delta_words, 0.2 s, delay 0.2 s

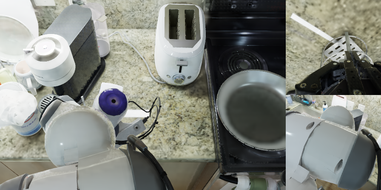R -140 957 445, -20 94 27, -81 0 -59, 8. Camera 1047, 0 87 50, 100 0 0

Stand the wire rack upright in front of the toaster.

R right 10 up 16 near 9 close 8
